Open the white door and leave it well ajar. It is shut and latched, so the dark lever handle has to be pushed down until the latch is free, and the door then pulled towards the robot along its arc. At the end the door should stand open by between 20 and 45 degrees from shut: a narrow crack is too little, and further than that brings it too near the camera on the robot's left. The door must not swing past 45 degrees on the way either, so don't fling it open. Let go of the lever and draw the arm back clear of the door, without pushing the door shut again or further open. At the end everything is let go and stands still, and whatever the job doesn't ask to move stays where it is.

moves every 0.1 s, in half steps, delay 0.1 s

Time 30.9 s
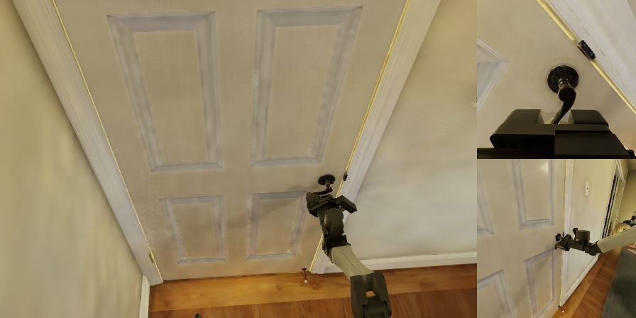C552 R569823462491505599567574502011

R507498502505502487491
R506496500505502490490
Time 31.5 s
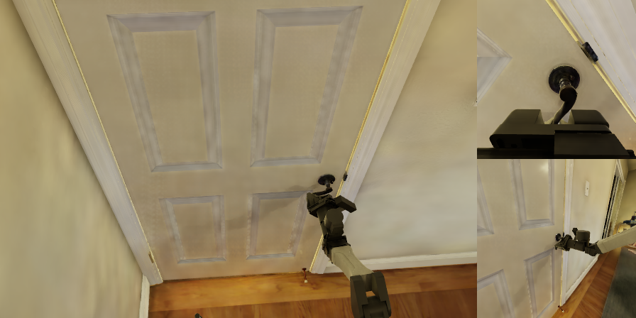C552 R569824462491505599572570503011

R503492500
R503494500
R502494493
R502494484501506501490
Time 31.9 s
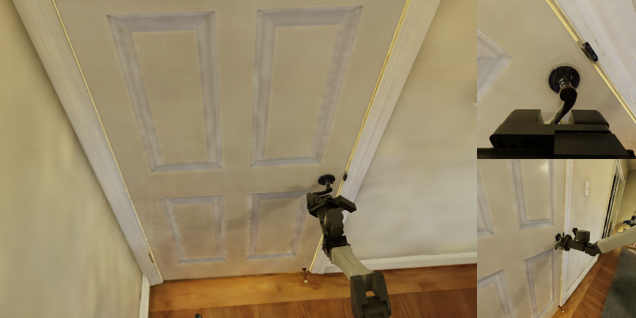C552 R569824461491504599572570504011

R503494465501508501490
R505496446496512501490
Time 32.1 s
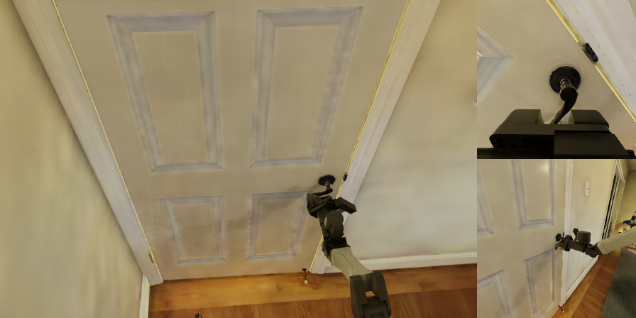C552 R569823460491500600572569506011

R502496427493516501490
R503496415493518501490
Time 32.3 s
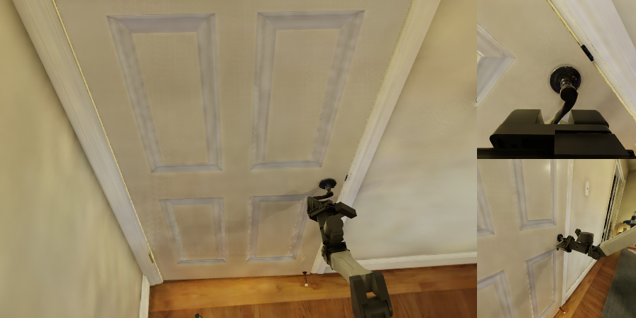C552 R569823454494501600572569504011

R502496432494516503490
R498490431495516510490
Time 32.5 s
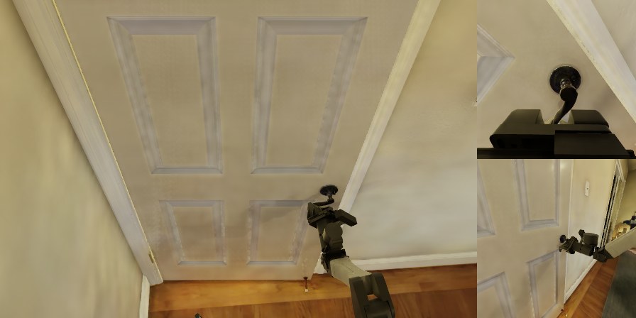C552 R569824447498501600572569500011

R494484429495516518490
R490482413495518527490
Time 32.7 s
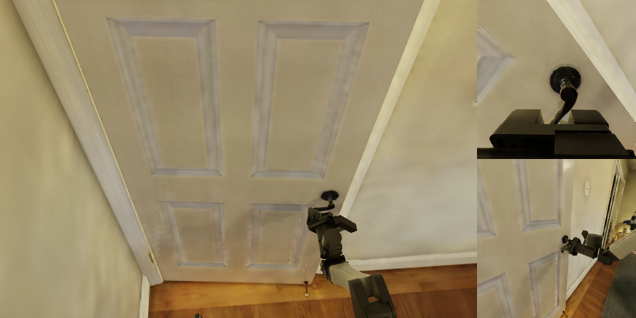C552 R569823443501501600572570499011

R494482438495514524490
R491478440499514525490
